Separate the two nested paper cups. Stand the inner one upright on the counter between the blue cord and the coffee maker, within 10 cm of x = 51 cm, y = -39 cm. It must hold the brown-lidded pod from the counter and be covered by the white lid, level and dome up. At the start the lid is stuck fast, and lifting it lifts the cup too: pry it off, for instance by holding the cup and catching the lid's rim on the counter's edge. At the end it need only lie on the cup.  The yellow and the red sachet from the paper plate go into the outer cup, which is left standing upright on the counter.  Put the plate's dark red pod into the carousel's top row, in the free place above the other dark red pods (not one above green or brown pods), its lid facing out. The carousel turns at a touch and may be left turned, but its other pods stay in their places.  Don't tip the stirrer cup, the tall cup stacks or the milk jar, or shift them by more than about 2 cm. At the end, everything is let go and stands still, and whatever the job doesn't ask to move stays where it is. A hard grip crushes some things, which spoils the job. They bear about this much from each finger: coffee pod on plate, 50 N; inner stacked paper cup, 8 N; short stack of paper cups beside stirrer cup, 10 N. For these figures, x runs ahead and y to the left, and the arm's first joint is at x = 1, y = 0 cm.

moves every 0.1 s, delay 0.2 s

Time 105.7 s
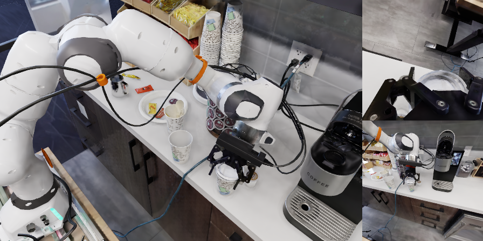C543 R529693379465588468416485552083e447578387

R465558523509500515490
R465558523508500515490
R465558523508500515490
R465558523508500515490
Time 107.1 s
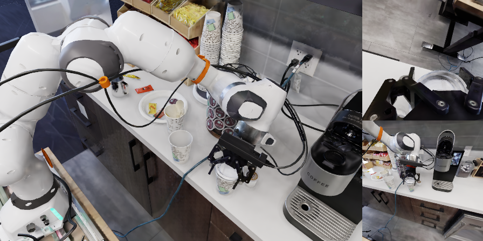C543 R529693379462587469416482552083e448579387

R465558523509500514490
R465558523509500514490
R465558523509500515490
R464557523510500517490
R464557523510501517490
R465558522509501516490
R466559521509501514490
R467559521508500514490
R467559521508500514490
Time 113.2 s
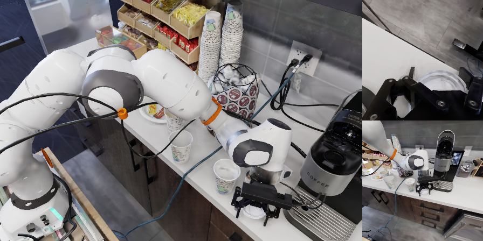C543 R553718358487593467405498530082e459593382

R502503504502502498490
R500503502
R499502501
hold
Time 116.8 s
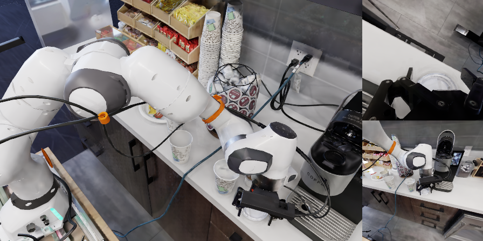C543 R554711356494599488405498531088e455586372

R507492511545494487500
R508495512543495486500
R509497513542495487500
R511500513542495487500
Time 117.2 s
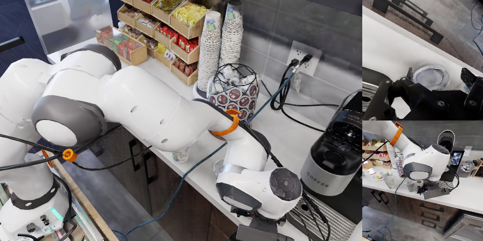C543 R554709357504594533404495526088e451583354

R515501511543495486500
R520500509544496485500
R523499505544497485500
R524497501533499487500
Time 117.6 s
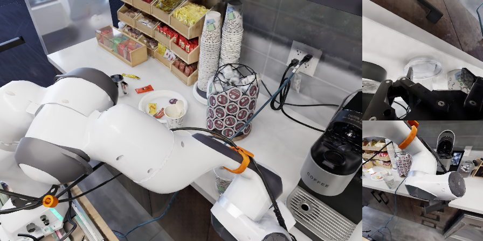C543 R551710362508574566402494519088e450590339

R525495497522501489500
R525492497513501491500
R523487498508501492500
R520486497506501493500
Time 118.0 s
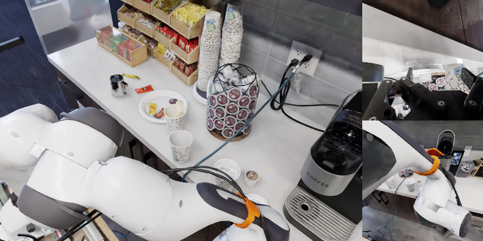C543 R551712363511553584401495516088e451602328

R517488495505501494500
R513492494504501495500
R509497494503501496500
R505500496502501498500
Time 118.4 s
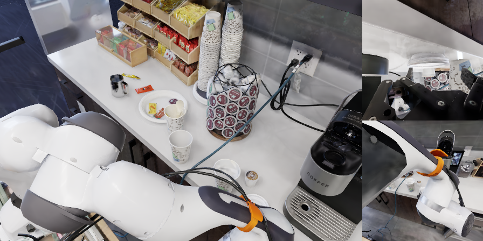C543 R555709364513549586401498516088e451605327

R502501498
hold
hold
R499498501
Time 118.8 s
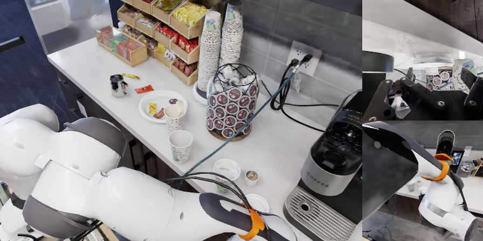C543 R557709362515546587401500517088e452607327

R499498500
R498499500
R498499499
R498499499
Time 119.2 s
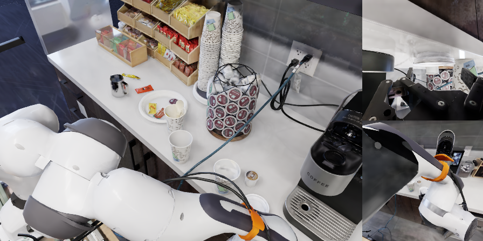C543 R557709363515546588401500517088e452607326

R499505502
R499512505
R500515508
R501518512
R502516510
R503513507
R504510503
R504508500
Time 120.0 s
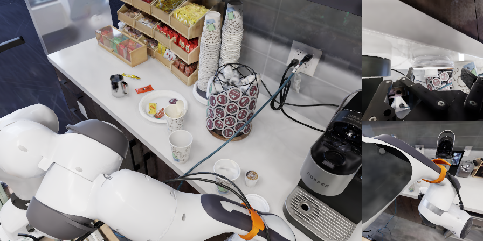C543 R556712365514545588401499516088e452608327

R504507500
R504507500
R503506501
R502505501
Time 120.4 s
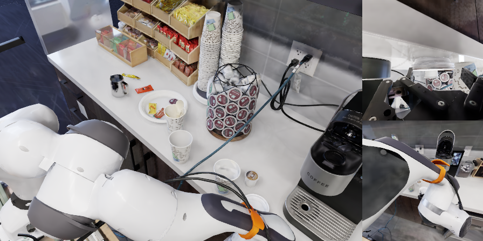C543 R557712365514546588401499516088e453609327

R501503501
hold
hold
hold
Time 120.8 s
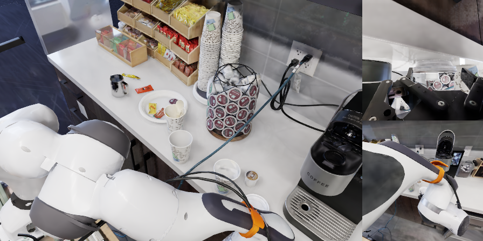C543 R557714366515547587401500517088e453609327

hold
R501500501
R501500503
R501500505
R501500507
R501500508
R501500509
R500500509
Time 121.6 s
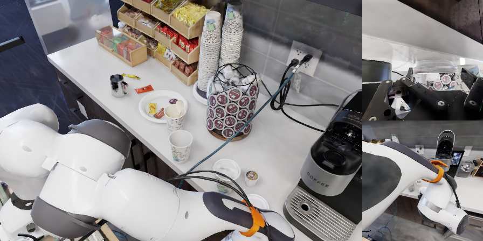C543 R558714367515547587401500517088e453609328

R500500508
R499500506
R498499504
R498499503
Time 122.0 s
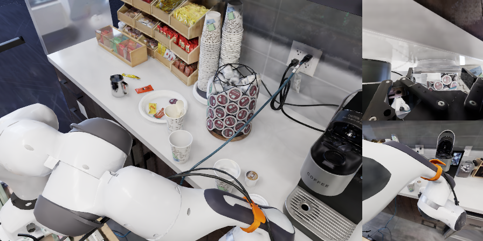C543 R559714369515547587401500517088e454609329

R498499502
R498499502
R498499502
R498499502
R497499502
R498499502501500500488
R498499502501500500488
R498499500500500500490
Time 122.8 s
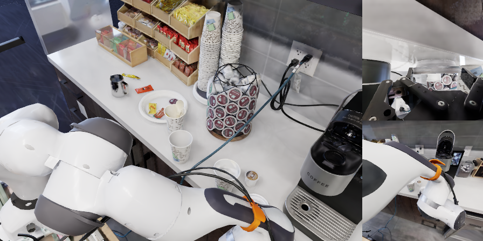C543 R558714370515547587401500517088e454609329

R498499499500500500490
R499499499500500500490
R498499499
hold
hold
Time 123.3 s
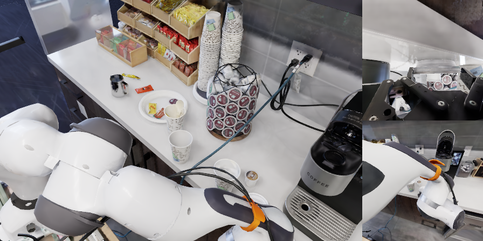C543 R558714370515546587401500517087e454609329

hold
hold
hold
hold
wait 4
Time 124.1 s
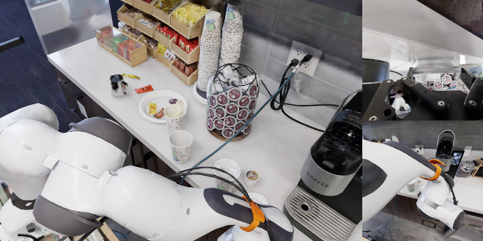C543 R558714370515546587401500517087e454608329

hold
R500484500
R500468500
R500461500503509515490
R499460501506518530490
R497466503510527546490
R495472503512532555490
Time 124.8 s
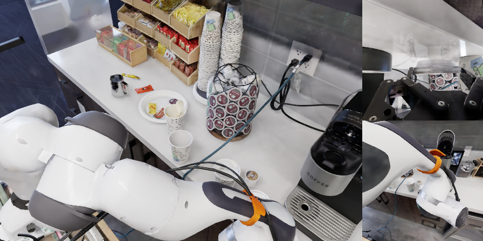C543 R559707370516547587402495521087e452604329

R495479503514535561490
R495482504514536564490
R496485505516535565490
R497486506517534566490
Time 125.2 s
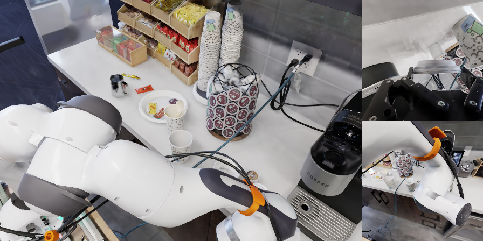C543 R559700370520546586430445546087e451597332

R498488506518533566490
R499491506519533566490
R500494506519533566490
R501496506520533566490
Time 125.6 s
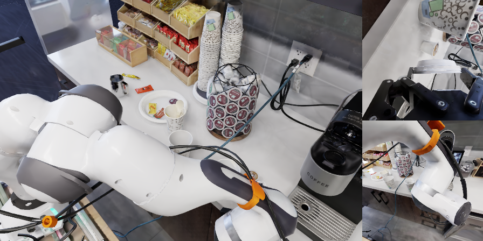C543 R557697371521546586497412547087e451594336

R501498506519531564490
R500500506519528561490
R501504507519526559490
R501507507519526558490
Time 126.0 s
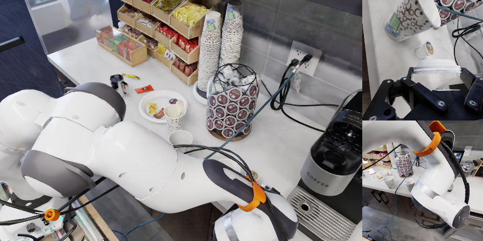C543 R557696371522544587564426521087e452594338

R502511507518525556490
R503514507518523554490
R503517507514516539490
R504520507510509523490
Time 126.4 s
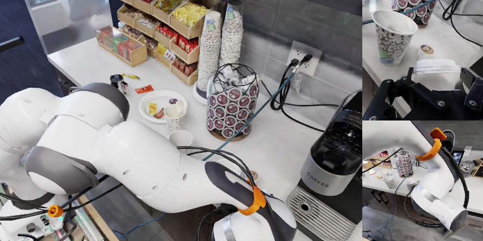C543 R556698372522542588595472489087e453595339

R506521506507504512490
R507522505505501507490
R508520501504501505490
R509517497504500504490
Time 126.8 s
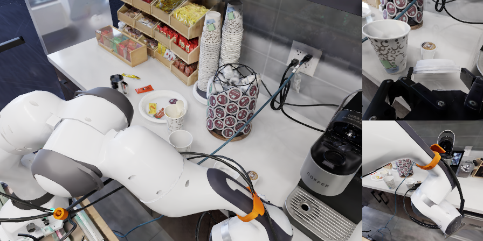C543 R555703373522540589597496478087e455597339

R509516495503500503490
R508518493503500503490
R506522492502500503490
R505526492502500503490
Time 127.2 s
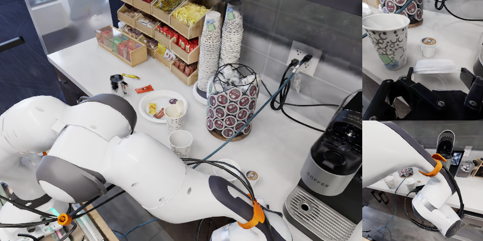C543 R555706372522539589597497477086e456600339

R505523495502500503490
R505520498502499502490
R505516501502499502490
R505513503
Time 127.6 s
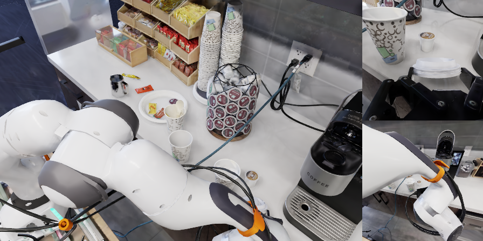C543 R555709369523539589597498476085e457603338

R504512503
R504511503
R504511503
R504508502
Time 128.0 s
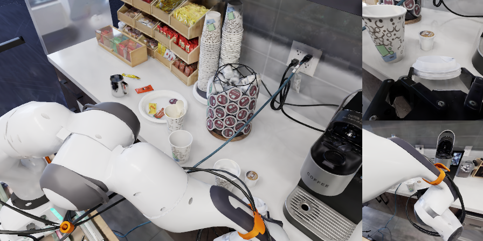C543 R555711369523538590597498476085e457605337

R503504501
R503499500
R502497499
R500496498
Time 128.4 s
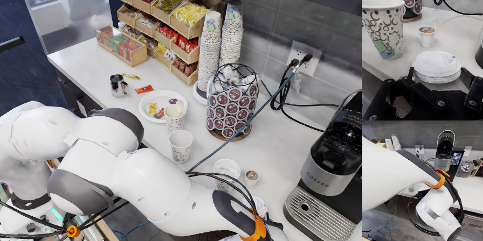C543 R556714370521538590597500477084e458608337

R499496498
R499496499
R499496499
R499496499
R499496499500500500514
R498496500
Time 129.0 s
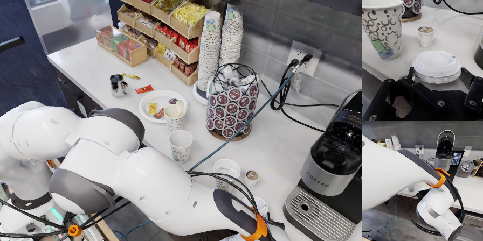C543 R557714369521538590597500477084e459609338

R498496500
R498497500
R498497500
R498498501
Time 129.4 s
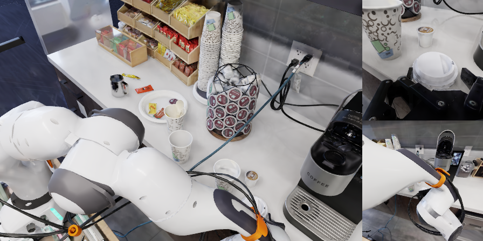C543 R557714369521538590597500477088e459608338

R498499501
R497499502
R497500502
R498499502
hold
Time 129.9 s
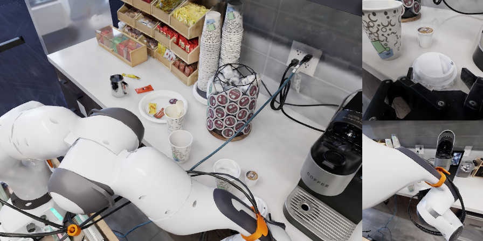C543 R557713369521538590597500477088e459608338

hold
hold
hold
hold
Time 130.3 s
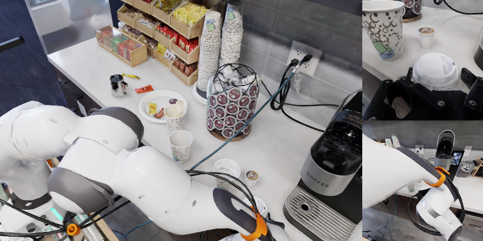C543 R556713369521538590597500477088e458608338

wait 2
R498490491
R496478482
R495462477490500502500
R493451475479500505500
R493444481466496504500
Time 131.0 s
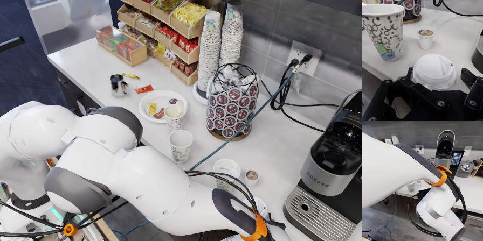C543 R556710367521538590597499477088e457605338

R494442488456492502500
R495452496456478490500
R496464501461464479500
R496478500467454473500
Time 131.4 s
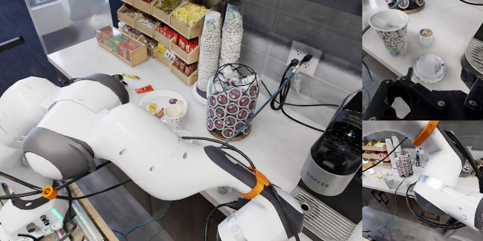C543 R555695360514564575599495486088e452589345

R498490495470448470500
R500496495471446469500
R502495500471444468500
R504495519473445474474
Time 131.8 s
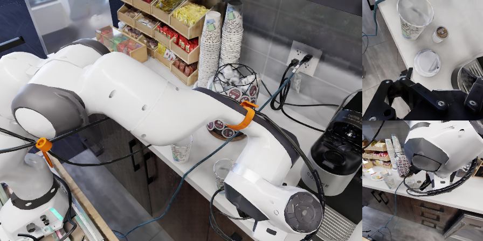C543 R553686360504585553590473536088e447578356

R505494536474446479474
R508499557476448485477
R511504571477449488487
R513509578478450492500
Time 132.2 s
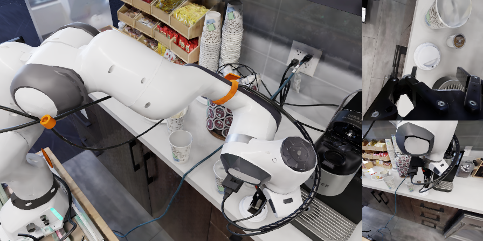C543 R554685365503595530548473583071e444573363

R515512579479450495500
R517523560484461497500
R520534541489473498500
R521531517494484498500
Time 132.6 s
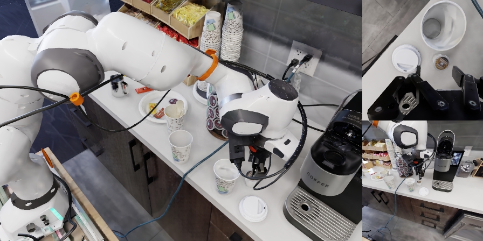C543 R553686389499600508499492600062e445573374

R521522503497491498500
R521511498499495498500
R520503499500497497500
R518501501500498497500
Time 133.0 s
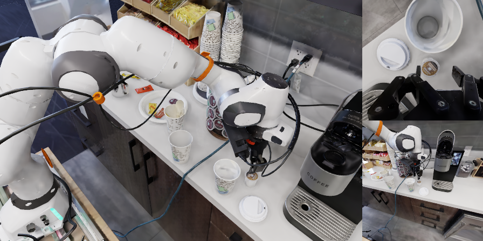C543 R554694396498600501483499598062e448577379

R517501502500498497500
R514503503
R510504502
R506503502
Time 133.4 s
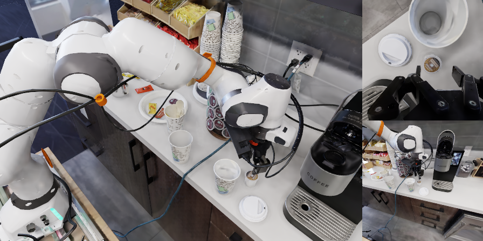C543 R557693395500600501481499598062e449578379

R502502502
hold
hold
R499498500
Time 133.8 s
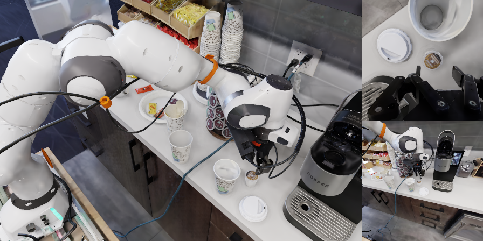C543 R559695396501600500480500598062e451580379

R498498499
R498498499
R498499500
R498499500
R498499500
R498499500
R498499500
R498499500
R498499500
R498499500
R498499500
R498499500
R497499500
R497500500
R497500500
R498500500
hold
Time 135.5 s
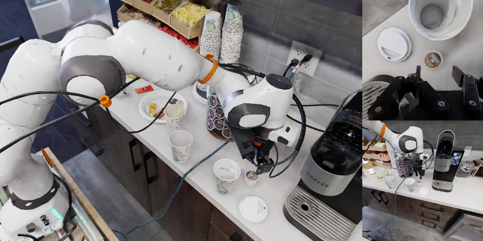C543 R559694396501600500480500598062e451580379

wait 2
R500512500
R500525500
R501534500
R504539501
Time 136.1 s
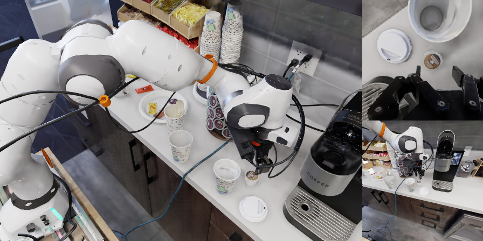C543 R558695396500600500480500598062e451580379

R506538501
R508533501
R508523501
R509514501
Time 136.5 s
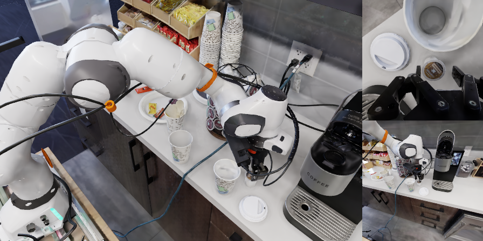C543 R557704396500600500481499598062e453583379

R509507502
R509504502
R509504502
R509504502
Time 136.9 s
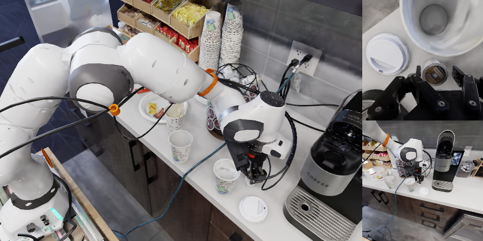C543 R556707395499600500481499598062e454584380

R508504502
R507504502
R506504501
R504502501
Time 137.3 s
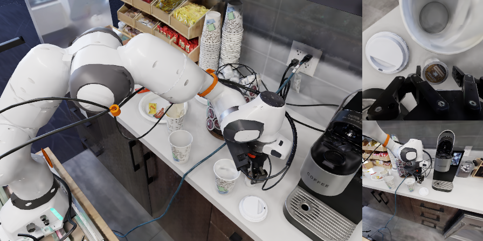C543 R558708396500600501481499598062e454585380

R502501500
hold
hold
hold
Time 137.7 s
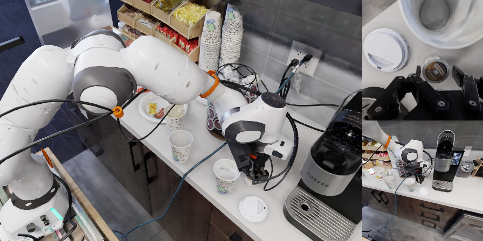C543 R559709396501600501481500598062e455586380

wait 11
R498499500500500501476
R498499500500500501476
R498499500500500501479
R498499500500500501489
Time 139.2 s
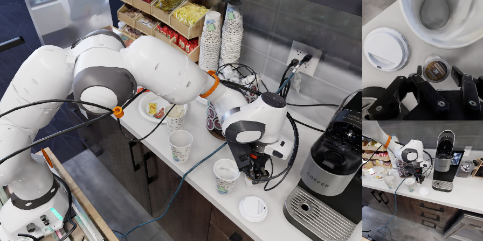C543 R559709396501600500481500598054e455586380

R499499500500500501495
R499499500500500500495
R500499500500500500495
hold
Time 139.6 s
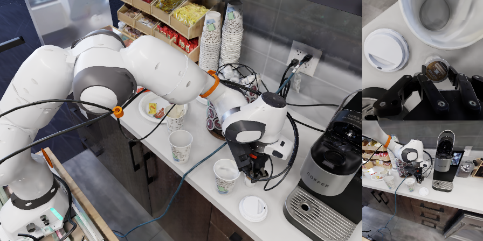C543 R559709396500600500481500598044e455586380

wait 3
R500482500
R500464500
R495444499500504500490
R491431498500508500490
R484422497500514500490
